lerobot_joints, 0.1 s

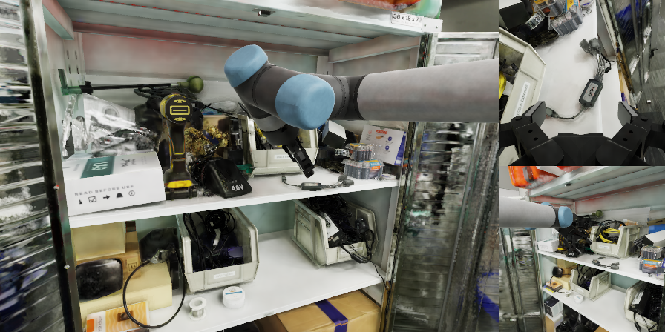R joints -168 -62 65 -107 -134 105, 721 122 396, 33 -64 -69, -91 -1 -42, 85. Camera 152 498 535, 90 -39 -22, -39 -92 2
{"j1.pos": -167.5, "j2.pos": -62.4, "j3.pos": 65.2, "j4.pos": -107.4, "j5.pos": -134.0, "j6.pos": 105.0, "grip.pos": 100}

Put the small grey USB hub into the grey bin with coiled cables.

{"j1.pos": -168.9, "j2.pos": -58.8, "j3.pos": 58.1, "j4.pos": -96.7, "j5.pos": -132.3, "j6.pos": 111.4, "grip.pos": 62}
